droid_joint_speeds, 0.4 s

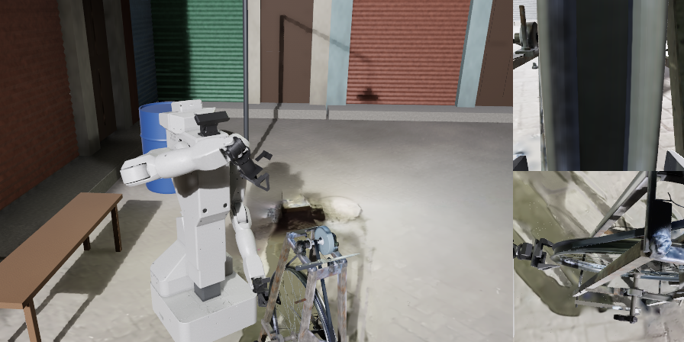R joints -104 -41 82 84 -40 -51 77, 636 -48 1163, 4 56 -83, 100 -7 0, 89. L joints -9 4 -14 -59 2 -48 0, 494 123 434, 97 -21 13, -21 -98 0, 69. Torso joints -483. Base. Head 0 41. Camera 2044 -984 1840, -79 51 -34, 54 84 0

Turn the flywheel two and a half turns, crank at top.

[0.00, 0.00, 0.00, 0.00, 0.00, 0.00, 0.00, 0.00, -0.09, 0.03, 0.00, -0.23, -0.01, 0.23, 0.01, 0.63, 0.000, 0.000, 0.000, 0.000, 0.00, 0.00]
